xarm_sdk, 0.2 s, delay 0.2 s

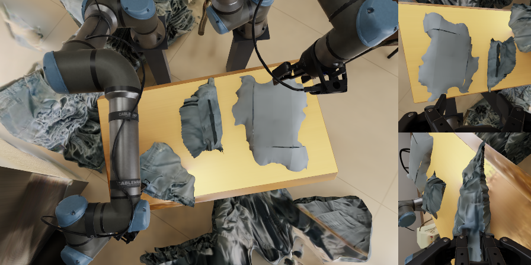R 666 -263 721, -52 50 -69, 50 -47 -73, 20. L 418 211 942, 0 -21 -98, 4 -98 21, 87. Camera 666 -75 1666, -17 2 -98, 11 99 0
right.set_servo_cartesian([666.2, -263.3, 721.3, -133.4, -0.1, 46.4])
right.set_gripper_position(192)
left.set_servo_cartesian([417.7, 211.1, 941.5, 168.0, 0.2, 2.1])
left.set_gripper_position(848)

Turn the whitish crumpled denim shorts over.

right.set_servo_cartesian([667.1, -265.4, 725.0, -134.1, -0.2, 46.6])
right.set_gripper_position(2)
left.set_servo_cartesian([417.7, 211.1, 941.4, 168.0, 0.2, 2.1])
